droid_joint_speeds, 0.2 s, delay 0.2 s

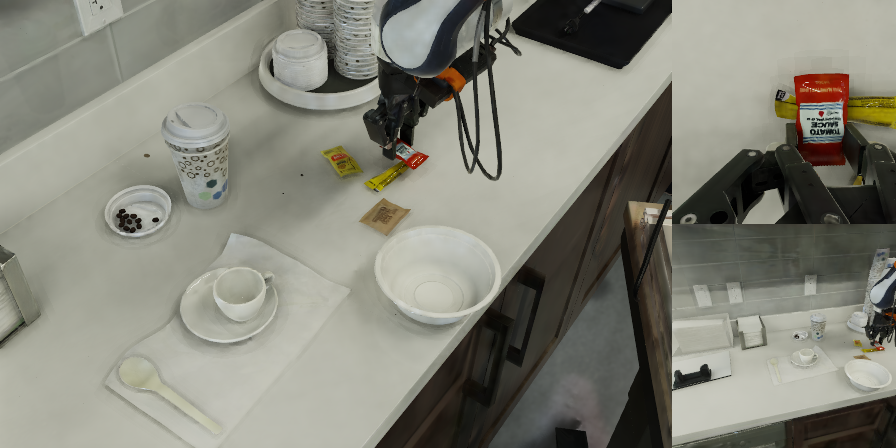R joints -7 16 -20 -133 7 149 1, 463 -243 35, -1 -2 -100, 54 84 -2, 35. Camera 407 663 754, 12 -70 -70, -99 -16 0

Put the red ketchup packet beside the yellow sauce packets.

[0.00, 0.00, -0.01, 0.01, 0.00, 0.00, -0.01, 0.70]
